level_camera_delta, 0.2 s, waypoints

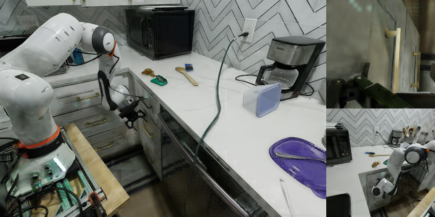R -157 745 878, 61 77 -19, -74 47 -49, 88. Camera 404, -1 56 83, 100 1 0

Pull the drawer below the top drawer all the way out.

R483531498499498504501
